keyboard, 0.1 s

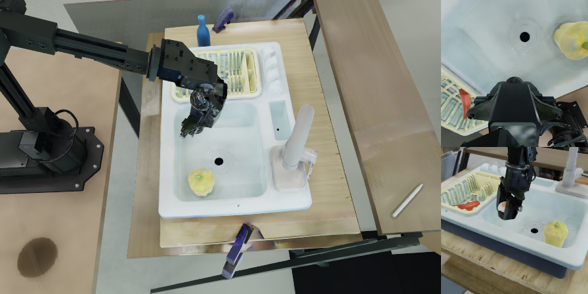R -65 496 314, -21 97 13, -53 0 -85, 30. Camera 563, -3 88 47, 100 3 0

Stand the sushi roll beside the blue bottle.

> f1 x6
